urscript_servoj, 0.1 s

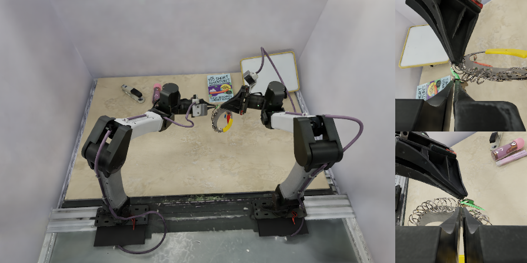R joints 4 100 51 47 -70 19, 379 -113 206, 27 96 -2, 89 -26 -37, 2. L joints -31 108 67 30 52 45, 381 -65 198, 10 -99 -13, -81 -1 -59, 2. Camera -149 13 879, 52 -2 -86, -4 -100 -1
servoj([0.0644, 1.7457, 0.8852, 0.8168, -1.2276, 0.3337]) # right
rq_move(249) # right
servoj([-0.5433, 1.8912, 1.1667, 0.5291, 0.9041, 0.7896]) # left
rq_move(249) # left

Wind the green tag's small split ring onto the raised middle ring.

rq_move(255) # right
servoj([-0.5375, 1.8861, 1.1724, 0.5198, 0.9191, 0.7913]) # left
rq_move(255) # left
